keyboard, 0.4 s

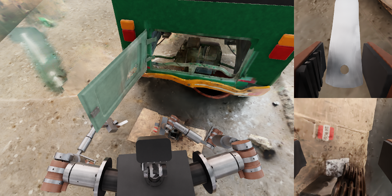R 79 1290 576, -18 88 45, 24 -40 88, 72. L -315 1393 627, 52 78 34, 56 -1 -83, 33. Camera 1477, -2 83 56, 100 2 0

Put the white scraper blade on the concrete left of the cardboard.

R> d60 r15 s20 i8 e7 l9 L> a29 f41 w7 q4 x33
